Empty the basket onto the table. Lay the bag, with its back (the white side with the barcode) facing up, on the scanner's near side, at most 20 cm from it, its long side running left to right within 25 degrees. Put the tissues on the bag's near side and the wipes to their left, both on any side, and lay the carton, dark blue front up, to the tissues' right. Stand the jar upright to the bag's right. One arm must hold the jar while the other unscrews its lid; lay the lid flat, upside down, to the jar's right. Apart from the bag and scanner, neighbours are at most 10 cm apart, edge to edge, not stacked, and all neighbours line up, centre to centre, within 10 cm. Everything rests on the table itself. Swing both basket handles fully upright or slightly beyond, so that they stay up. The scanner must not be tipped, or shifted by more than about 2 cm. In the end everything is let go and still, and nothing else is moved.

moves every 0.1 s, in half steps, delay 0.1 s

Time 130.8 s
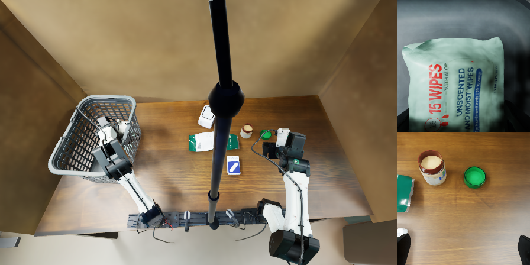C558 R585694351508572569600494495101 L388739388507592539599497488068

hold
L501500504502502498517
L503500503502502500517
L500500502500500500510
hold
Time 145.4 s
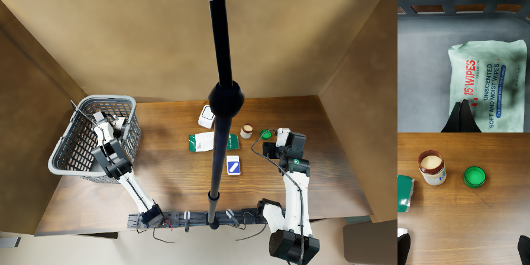C558 R585694351508572569600494495102 L383733390504592538600500491000

L476506485491498498500
L483478487492498500500
L485446495
L480416511507500505500
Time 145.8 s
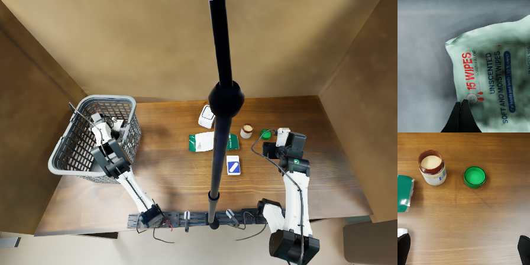C558 R585694351508572569600494495102 L382734386506595531600496492000

L481430514510500506500
L482456512509498504500
L506474509511498495540
L525476511516498488540
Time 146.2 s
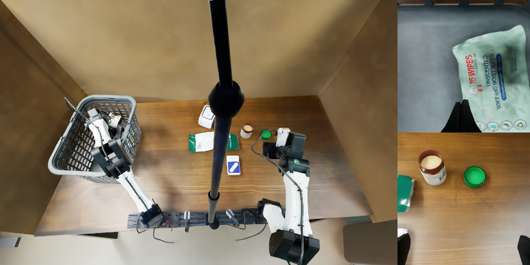C558 R585694351508572569600494495102 L381727387505595532600497491010

L543478511518496482540
L559472509521496475540
L543454511520496481540
L527446512518496490526
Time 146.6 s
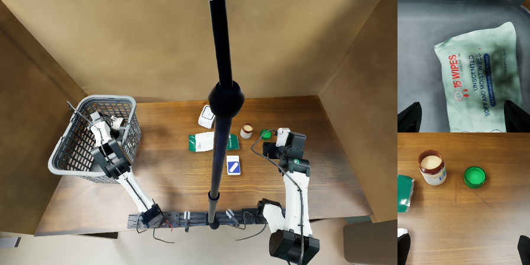C558 R585694351508572569600494495102 L385731387512593534599490492078

L515448513517498494511
L513454512514498497500
L510458510512498497500
L508458510512498497500
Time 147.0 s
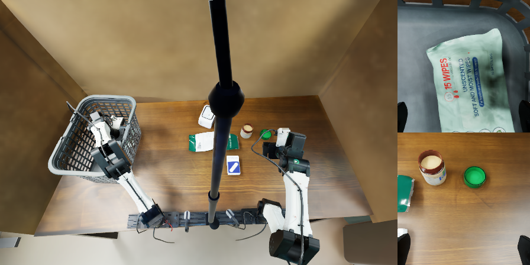C558 R585694351508572569600494495102 L387730387515592537599487492096

L508464508510498498500
L506476507508498498500
L505492503
L504502499
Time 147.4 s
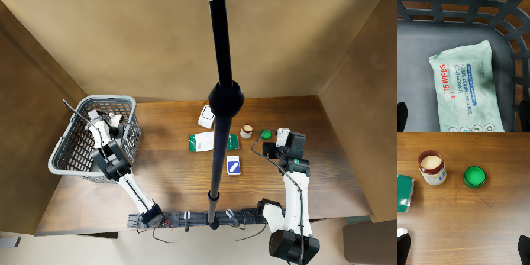C558 R585694351508572569600494495102 L387724389515590542599487493096

L502504500
hold
hold
L506510499486486493500
L514518499476472485500
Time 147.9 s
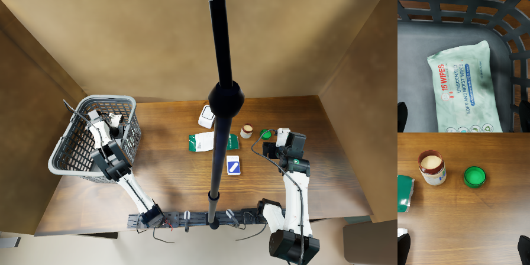C558 R585694351508572569600494495102 L388724388516590541599486494096

L506514507479474490500
L494522510487482497500
L486540503490488500500
L486552501492494502500
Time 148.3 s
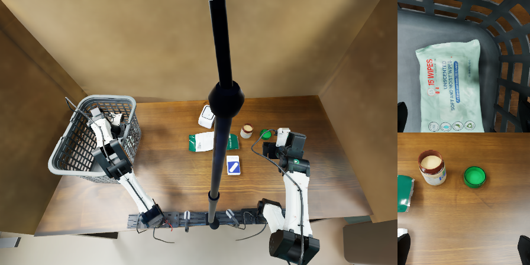C558 R585694351508572569600494495102 L391723388518591537598479505096

L490566500492496502500
L496582491489498498500
L497584488487498497500
L497582488487498499500
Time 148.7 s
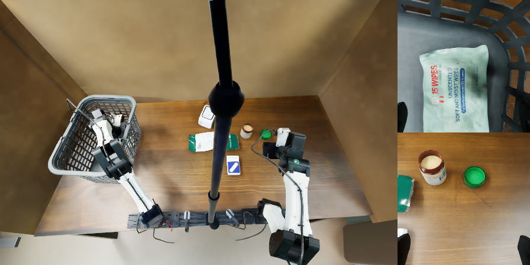C558 R585694351508572569600494495102 L390728390516591539598480506096

L496566491487498499500
L497552488487498499500
L495542489490498500500
L495536489490498500500
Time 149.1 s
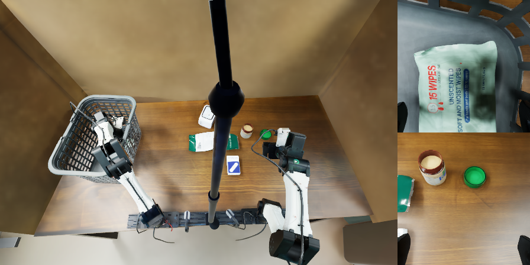C558 R585694351508572569600494495102 L390732390516591538598480506096

L496536491490498500495
L496534491490500500495
L496534491492500500490
L494534491492500500490
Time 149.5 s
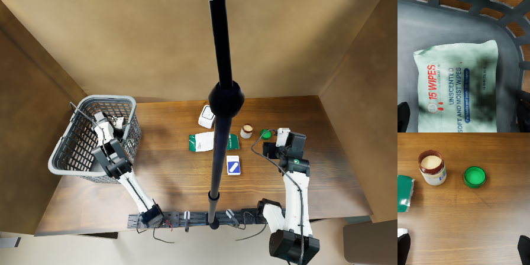C558 R585694351508572569600494495102 L390733389516591538598480507090

L496532493492500500490
L497524495494500501490
L495510497496500501490
L498500498500500500490
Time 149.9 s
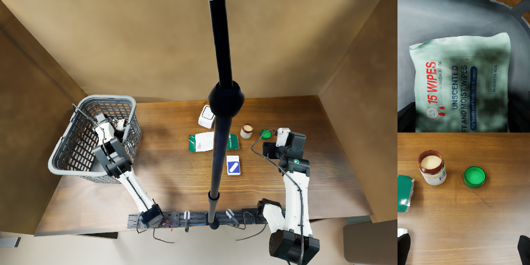C558 R585694351508572569600494495102 L390737389517592534598480508075

L498500500500500500490
L498500500500500500490
L498500500500500500490
L498500500500500500490
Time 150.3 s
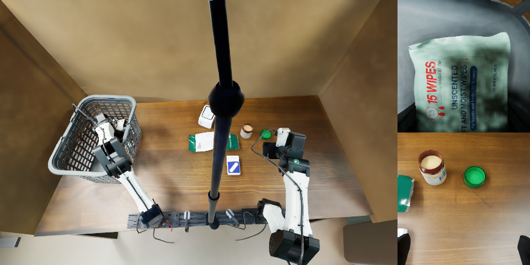C558 R585694351508572569600494495102 L390737389517593534598480508070

L498500500500500500495
L496460493500500500495
L493422485500500500495
L483376489506502507505
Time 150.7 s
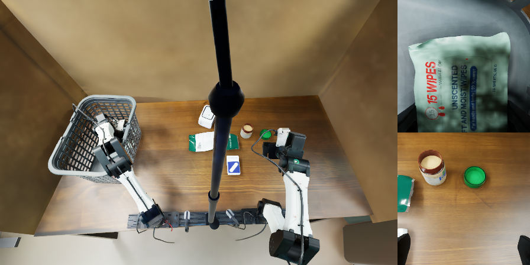C558 R585694351508572569600494495102 L391736386519593530597478508070

L471338500518504515500
L466316501526512527500
L463302498535520537500
L467294497540526551500
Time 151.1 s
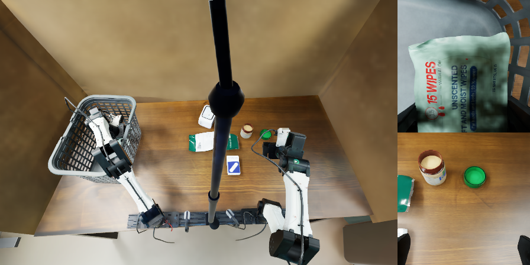C558 R585694351508572569600494495102 L390720384517594529598480505070

L474294493539530557500
L489300486536528560500
L502306483534526560500
L524312478530520555500
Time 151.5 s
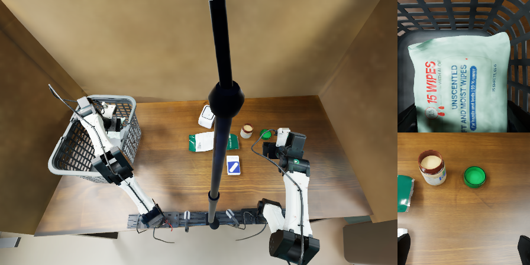C558 R585694351508572569600494495102 L386695383499591542599505491070

L547314481532516552500
L571322476532512544500
L581332470535506537500
L599366464531500522500
